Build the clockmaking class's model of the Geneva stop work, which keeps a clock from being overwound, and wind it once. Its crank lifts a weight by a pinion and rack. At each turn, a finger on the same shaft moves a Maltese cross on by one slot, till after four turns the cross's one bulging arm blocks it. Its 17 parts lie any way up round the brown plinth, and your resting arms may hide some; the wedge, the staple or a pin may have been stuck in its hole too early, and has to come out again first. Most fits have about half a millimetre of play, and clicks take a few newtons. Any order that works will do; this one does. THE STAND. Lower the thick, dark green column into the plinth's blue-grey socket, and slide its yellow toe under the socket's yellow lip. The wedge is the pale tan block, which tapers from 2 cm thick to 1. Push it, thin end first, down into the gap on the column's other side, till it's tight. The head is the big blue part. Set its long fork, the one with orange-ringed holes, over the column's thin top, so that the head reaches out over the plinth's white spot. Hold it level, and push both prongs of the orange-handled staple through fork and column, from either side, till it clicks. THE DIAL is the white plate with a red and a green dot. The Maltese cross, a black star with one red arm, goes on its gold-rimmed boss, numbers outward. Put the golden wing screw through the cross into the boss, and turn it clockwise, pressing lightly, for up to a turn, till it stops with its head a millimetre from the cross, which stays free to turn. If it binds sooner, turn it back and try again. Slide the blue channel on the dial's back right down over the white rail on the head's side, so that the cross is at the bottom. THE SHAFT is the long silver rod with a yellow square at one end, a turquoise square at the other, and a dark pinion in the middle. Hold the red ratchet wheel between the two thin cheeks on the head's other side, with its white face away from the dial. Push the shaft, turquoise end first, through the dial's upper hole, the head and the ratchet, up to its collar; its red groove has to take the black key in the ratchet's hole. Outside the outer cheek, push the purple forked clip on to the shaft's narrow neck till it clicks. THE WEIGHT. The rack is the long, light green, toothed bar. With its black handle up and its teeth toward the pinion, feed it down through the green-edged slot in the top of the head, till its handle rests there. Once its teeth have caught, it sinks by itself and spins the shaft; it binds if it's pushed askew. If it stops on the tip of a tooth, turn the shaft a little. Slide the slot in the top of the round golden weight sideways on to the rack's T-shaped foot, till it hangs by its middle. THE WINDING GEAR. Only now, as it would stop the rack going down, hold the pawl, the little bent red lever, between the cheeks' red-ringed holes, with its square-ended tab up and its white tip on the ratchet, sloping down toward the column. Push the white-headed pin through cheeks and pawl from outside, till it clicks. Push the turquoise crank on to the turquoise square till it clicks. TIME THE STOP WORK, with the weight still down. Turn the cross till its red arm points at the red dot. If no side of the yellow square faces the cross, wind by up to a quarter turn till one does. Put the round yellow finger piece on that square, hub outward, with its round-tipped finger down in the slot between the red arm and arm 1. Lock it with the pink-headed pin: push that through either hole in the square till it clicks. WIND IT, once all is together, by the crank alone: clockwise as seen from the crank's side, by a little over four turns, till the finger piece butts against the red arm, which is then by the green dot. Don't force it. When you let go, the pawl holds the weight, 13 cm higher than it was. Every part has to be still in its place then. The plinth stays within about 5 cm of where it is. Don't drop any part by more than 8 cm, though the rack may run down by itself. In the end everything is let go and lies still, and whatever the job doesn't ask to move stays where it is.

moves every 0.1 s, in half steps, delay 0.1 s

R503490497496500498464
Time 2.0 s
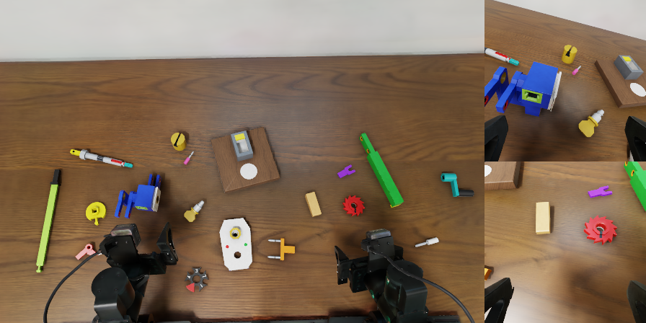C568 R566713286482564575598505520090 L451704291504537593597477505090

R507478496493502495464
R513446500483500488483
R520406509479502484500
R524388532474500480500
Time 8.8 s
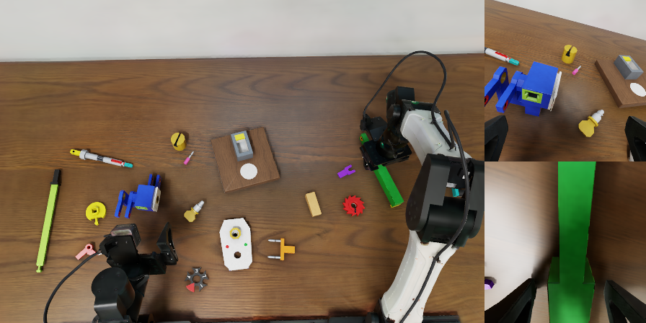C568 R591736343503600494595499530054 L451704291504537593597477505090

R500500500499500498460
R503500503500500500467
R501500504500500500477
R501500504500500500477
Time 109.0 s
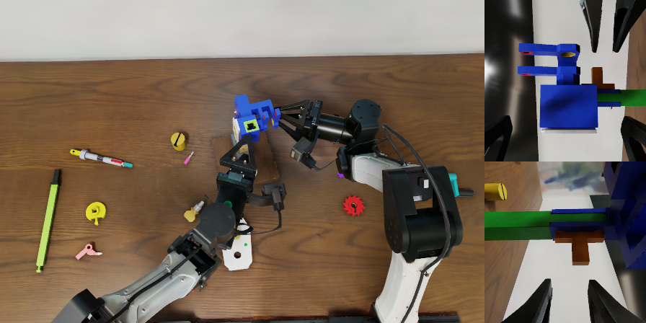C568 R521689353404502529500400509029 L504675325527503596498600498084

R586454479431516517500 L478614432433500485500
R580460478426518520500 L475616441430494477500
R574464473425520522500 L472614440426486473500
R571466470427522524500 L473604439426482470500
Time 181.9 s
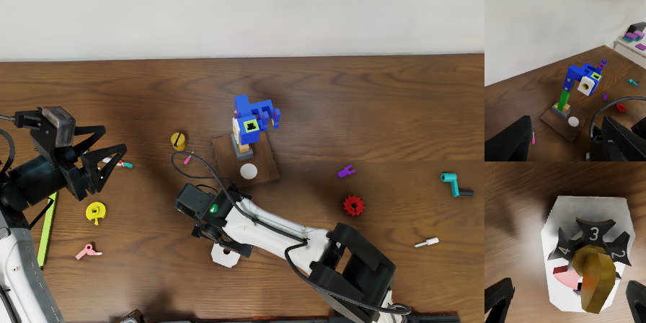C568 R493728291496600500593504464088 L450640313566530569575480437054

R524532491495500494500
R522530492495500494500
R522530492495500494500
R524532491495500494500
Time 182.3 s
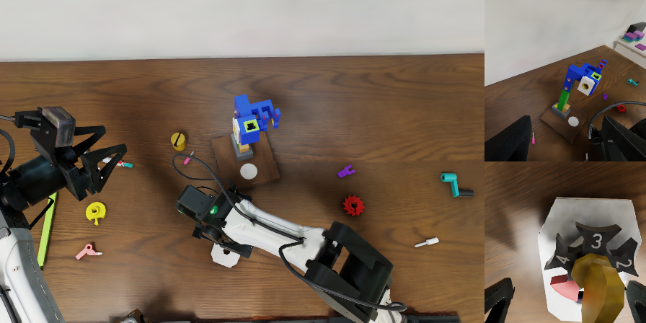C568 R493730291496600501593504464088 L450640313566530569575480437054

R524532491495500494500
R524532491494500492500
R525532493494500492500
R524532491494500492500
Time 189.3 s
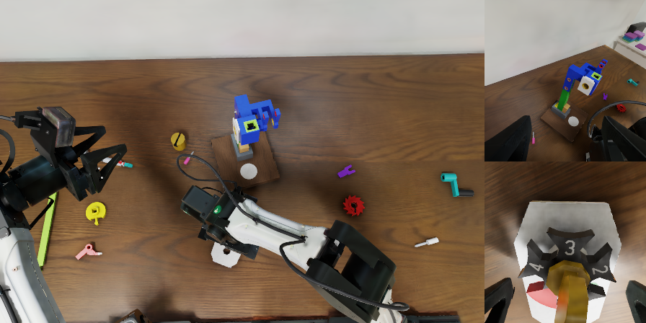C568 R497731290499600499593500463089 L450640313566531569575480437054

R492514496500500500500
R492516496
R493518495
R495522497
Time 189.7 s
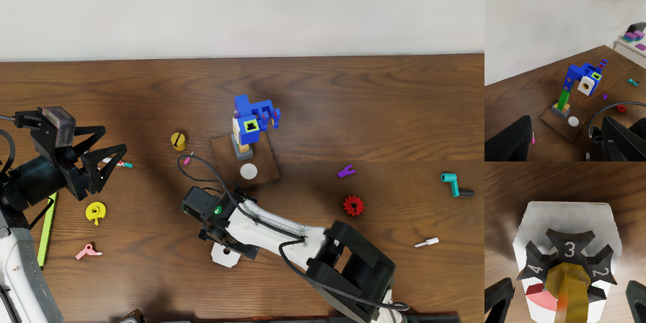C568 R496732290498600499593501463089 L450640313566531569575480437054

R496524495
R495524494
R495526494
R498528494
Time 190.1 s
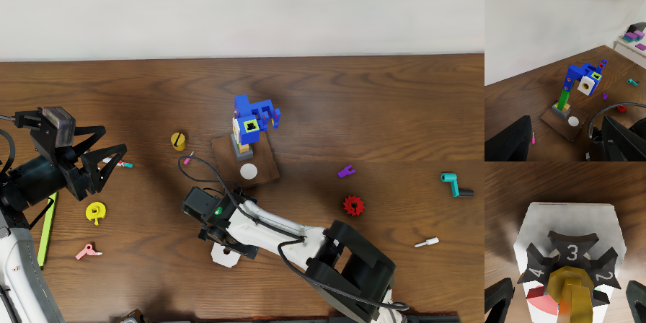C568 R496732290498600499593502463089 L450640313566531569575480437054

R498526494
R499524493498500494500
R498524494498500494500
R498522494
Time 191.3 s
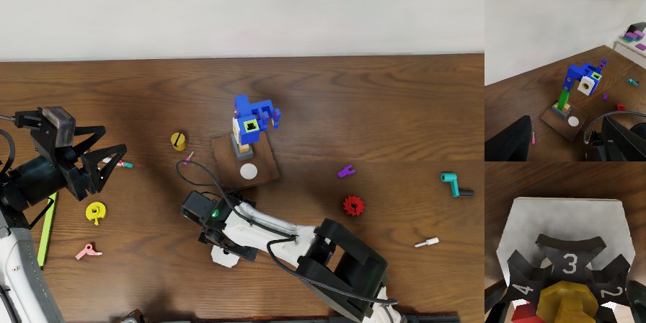C568 R496736289500600498593499464089 L450640313566531569575480437054

R497498503
hold
hold
R500500500500500500460
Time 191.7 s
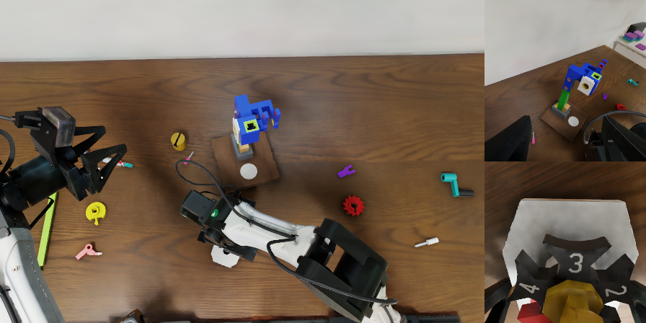C568 R496736290500600498593499463089 L450640313566531569575480437054

R501500502500500500460
R500500500500500500460
R501500502500500500460
R501500502500500500460
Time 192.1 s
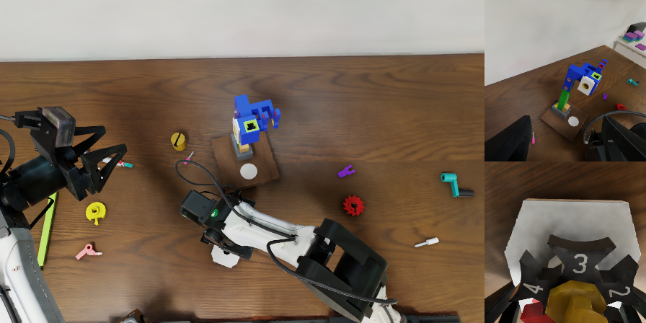C568 R496736290500600498593499463072 L450640313566531569575480437054

hold
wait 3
R501498502 L502500499500500500529
R504496505500502500490 L503500500500500500529
R504492505 L503500500500500500513
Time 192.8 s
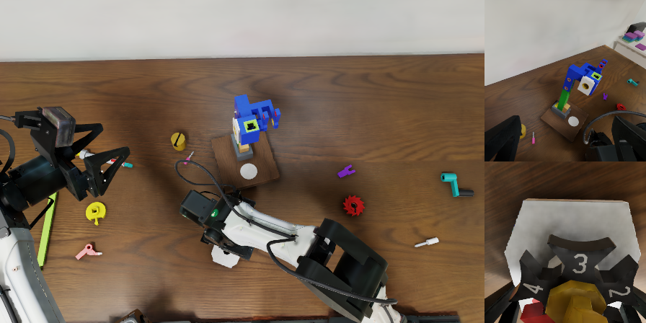C568 R496736290500600498593499463072 L450640313566531569575480437076

R503488503
R500478503
R500470503
R498458504
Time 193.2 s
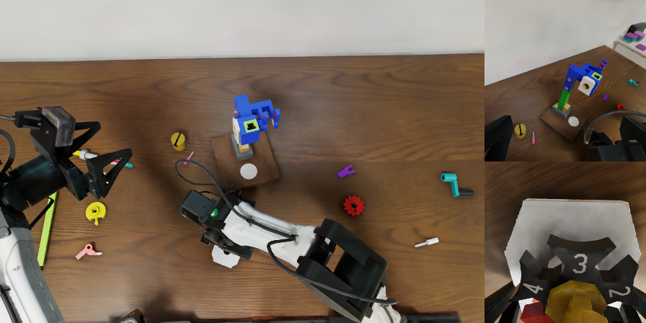C568 R496735289501600498593498463072 L450640313566531569575480437082

R499448506
R495430507502502506490
R494414508504502507490
R486388524518506522490
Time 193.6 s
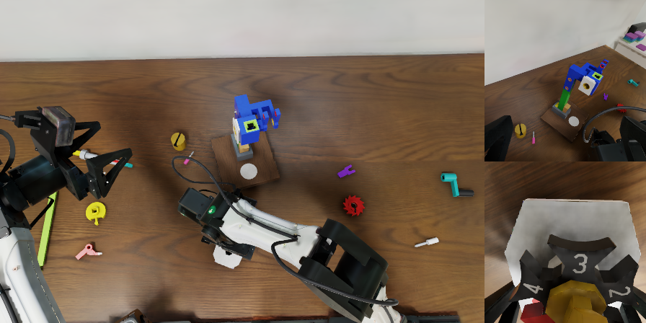C568 R497731289504600496593494463072 L450640314566531569575480437082

R479372538532512533490
R483362552545520546490
R491366562552526551490
R510380559549532548490
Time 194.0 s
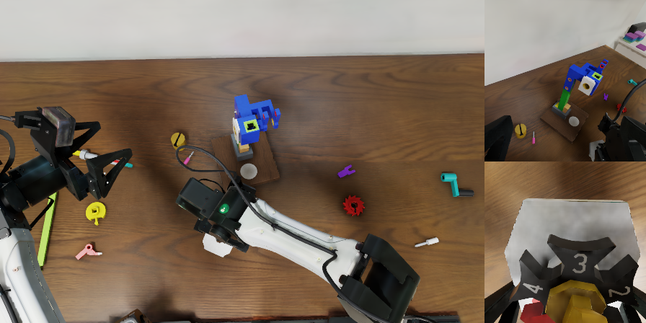C568 R491713295484598513590520461072 L450640313566531569575480437082

R520392559546536547490
R524392558545538549490
R528386557543538550490
R533376553542538551490
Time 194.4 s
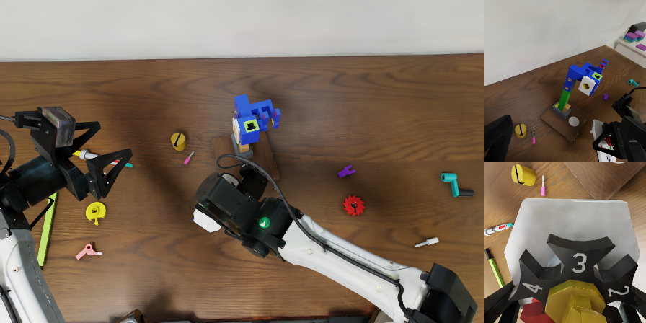C568 R489694304460581543571557459072 L450640313566531569575480437082

R537374552539538554490
R545370546537538555490
R551370543536538556490
R556366537534536557490
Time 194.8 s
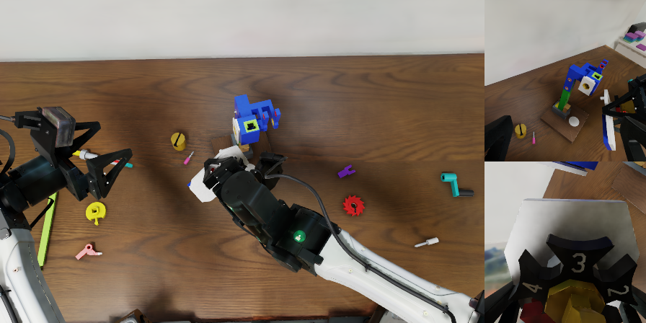C568 R491669314446548569536588467072 L450640313566531569575480437082

R562364535534536560490
R568364527532534561490
R575364522529532561490
R578372516527528558490
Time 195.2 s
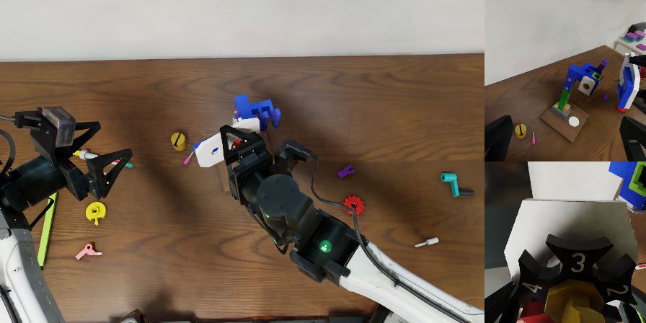C568 R497645320448512585497599484072 L450640313566531569575480437082

R579376511527526558490
R566410505520520543490
R552440501513514531490
R536472499505508516490
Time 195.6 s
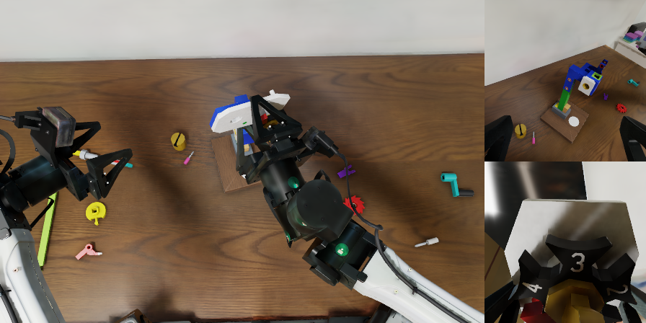C568 R504628322457489590471596498072 L450640313566531569575480437082

R526486497503504510490
R519490495502502506490 L511488501493498501500
R519490495 L520474502487496500500
R518492493 L542444501474486500500
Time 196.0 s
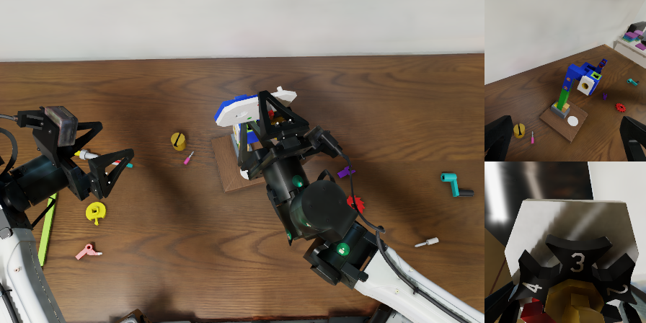C568 R506627322460486591466594500072 L452639313566532568575479437082

R516492495 L559422503464478501500
R513492494 L567424502458464496500
R507496496 L558438507455450493500
L546460512458438483500
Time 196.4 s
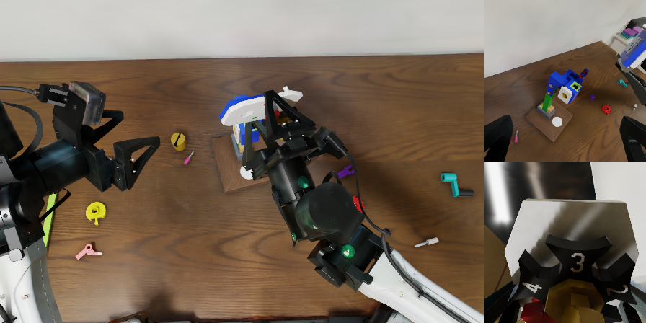C568 R508625322461485591465594501072 L466626311563541566577474442082

L538466518464430475500
L535470523475424463500
L535462521485422453500
L533472512489424439500
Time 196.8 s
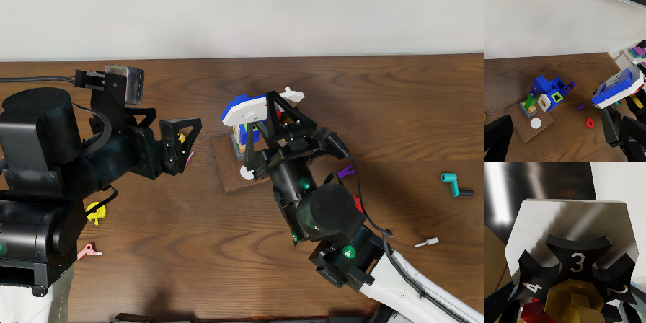C568 R509626322461485591465594501072 L480619312553543573584458464082

L533490515489428429500
L531514513486434423500
L529530510487440420500
L521542501487446420500
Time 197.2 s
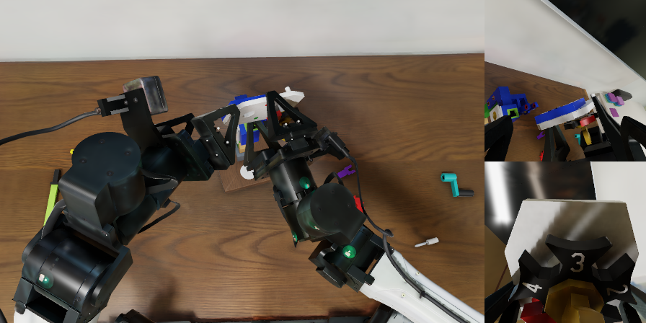C568 R509626322461485591465594501072 L495616311546523586566427484082

L515548493488454422500
L501542494488462438500
L490536498489468455500
L484520505491476474500
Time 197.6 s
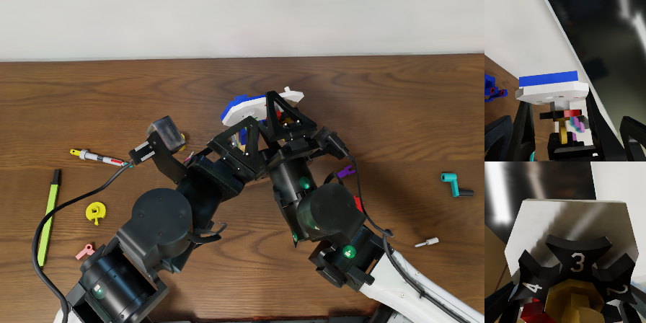C568 R508626322461485591465594501072 L501621308541512590541409494082

L482512507494482487500
L484502508498486494500
L488502507500490497500
L491502508499492498500
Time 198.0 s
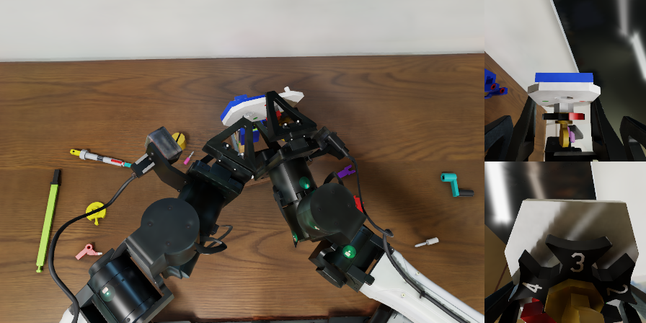C568 R508626322461485591465594501072 L500623308536511593533406499082

L492504506
L494504505
L497504503
L500504503
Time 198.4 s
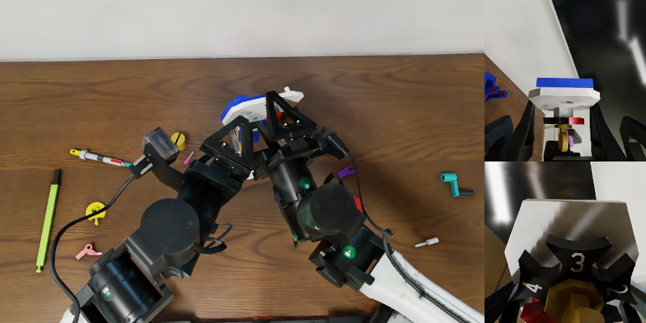C568 R508626322461485591465594501072 L499623308534511594532405500082

hold
L501504502
L503502500
hold
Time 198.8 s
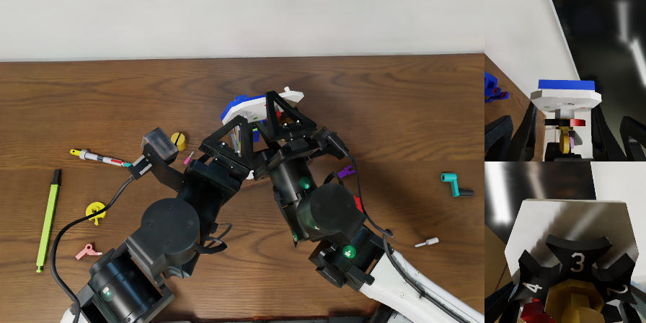C568 R508626322461485591465594501072 L499623308533512594533405500082

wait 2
L500496500
L500496500
L501496504503500500507
L500496510503500500507
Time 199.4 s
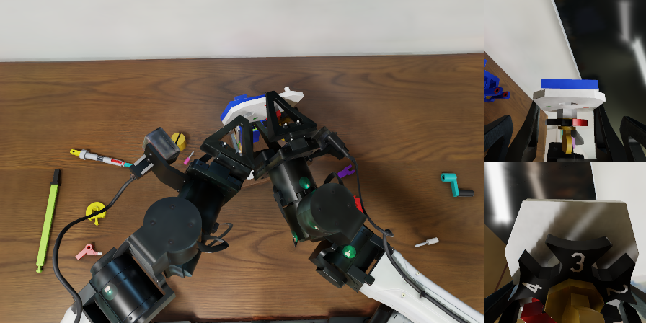C568 R508626322461485591465594501072 L499624309533512594533406501084

L501498514
L503496516
L501494517
L502494519
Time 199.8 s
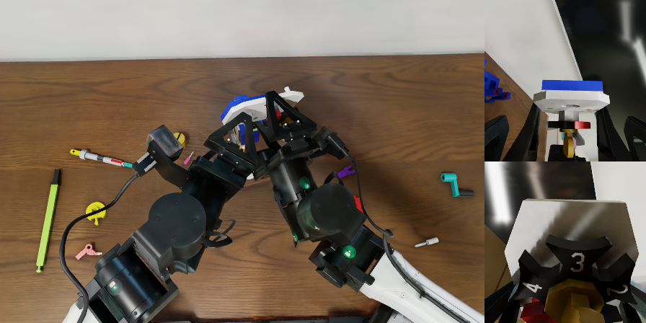C568 R508626322461485591465594501072 L500625310532513594533406501089

L502492519
L501490517
L501488517
L501486517
